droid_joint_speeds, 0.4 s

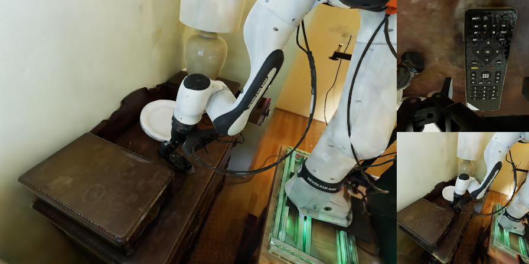R joints -10 14 17 -143 -48 165 72, 492 95 50, 23 -9 -97, 33 94 -1, 84. Camera 225 557 604, 28 -71 -64, -89 -44 9

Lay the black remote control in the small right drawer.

[0.19, 0.28, -0.27, 0.16, -0.41, 0.14, 0.31, 0.06]
